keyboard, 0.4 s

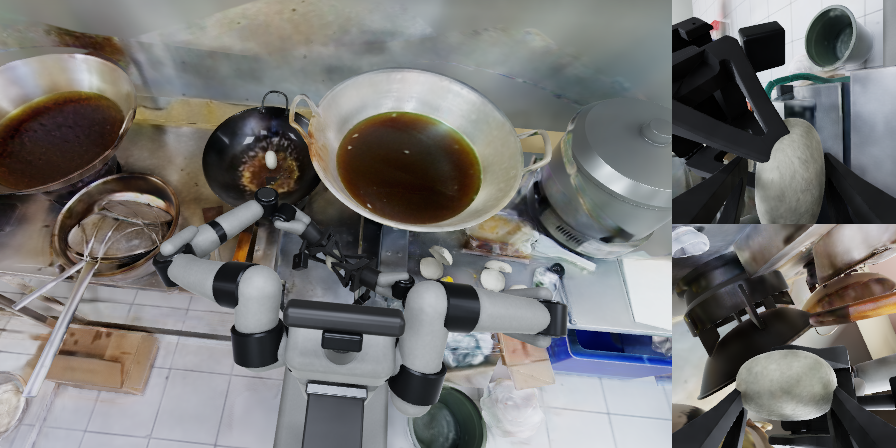R 22 991 464, -79 26 56, -61 -45 -65, 47. L 13 992 469, 64 64 -43, -66 74 12, 47. Camera 1185, 1 86 51, 100 -1 0

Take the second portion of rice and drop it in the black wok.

R> x2 L> x9
